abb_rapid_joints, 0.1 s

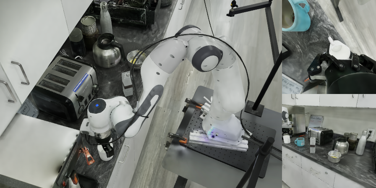R joints 24 22 22 -116 -10 137 -10, 425 426 57, 0 1 -100, -87 50 0, 73. Camera -20 952 1315, 27 -56 -78, -90 -44 0
MoveAbsJ [24.2,22.0,21.6,-115.9,-9.8,137.2,-10.2], vmax, fine, tool0;
g_MoveTo 72.6;

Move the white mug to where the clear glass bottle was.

MoveAbsJ [24.2,21.7,21.7,-116.1,-9.8,137.1,-10.2], vmax, fine, tool0;
g_MoveTo 31.8;
